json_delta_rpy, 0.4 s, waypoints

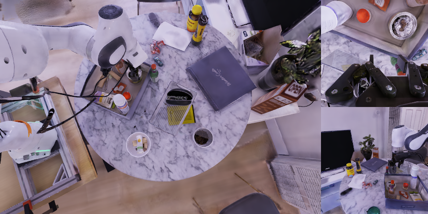R 557 57 201, 5 -13 -99, 50 86 -9, 55. Camera 500 -288 942, 10 20 -98, 90 -44 0

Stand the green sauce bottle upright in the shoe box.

{"arm": {"position": {"x": 87.0, "y": 11.3, "z": 30.7}, "rotation": {"roll": 7.6, "pitch": 2.6, "yaw": 9.6}, "grip": 0.61}}
